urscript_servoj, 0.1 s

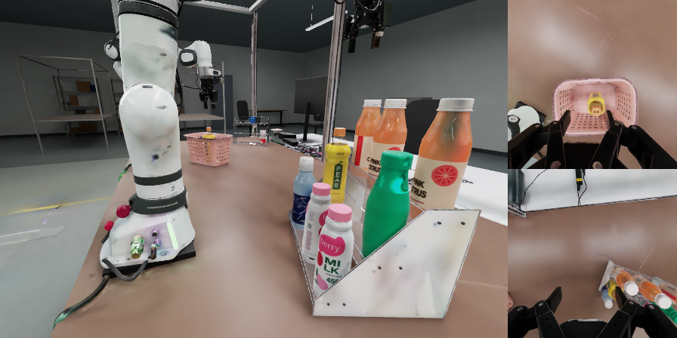R joints 1 8 -4 -76 3 88 0, 602 -539 522, 9 6 -99, -5 -100 -6, 87. L joints -12 -37 -27 -143 -11 112 -59, 307 296 338, 8 6 -100, 51 -86 -1, 62. Camera 19 -1100 377, 37 88 -29, 92 -38 0
servoj([0.0104, 0.1336, -0.0713, -1.3216, 0.0544, 1.5380, 0.0049]) # right
rq_move(0) # right
servoj([-0.2035, -0.6393, -0.4648, -2.4983, -0.1928, 1.9518, -1.0239]) # left
rq_move(73) # left

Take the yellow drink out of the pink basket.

servoj([-0.2286, -0.6352, -0.5319, -2.5905, -0.2426, 2.0647, -1.0880]) # left
